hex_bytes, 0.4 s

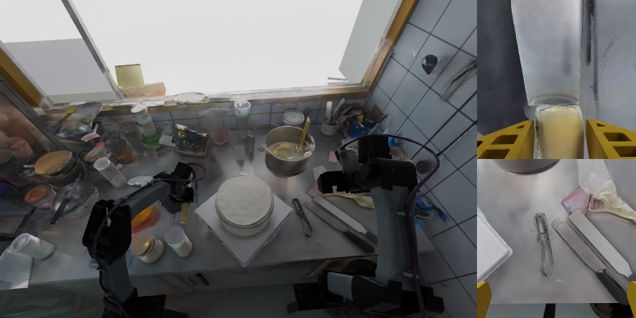R 309 566 364, -4 88 47, 100 1 5, 93. L -272 822 462, -4 96 28, 100 2 6, 32. Camera 880, -3 76 65, 100 3 0

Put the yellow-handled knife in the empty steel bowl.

80080080080080080000080E7FC7EE8037E7808FFF
